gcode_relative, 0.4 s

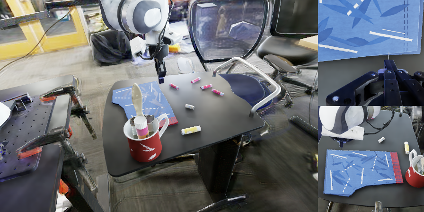R 529 199 36, 0 2 -100, 12 99 2, 1. Camera 355 -441 414, 18 77 -61, 95 -30 -9

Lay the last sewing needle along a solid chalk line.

G91 G1 X-83.9 Y35.7 Z-5.6 A0.2 B0.2 C7.3 S0.0
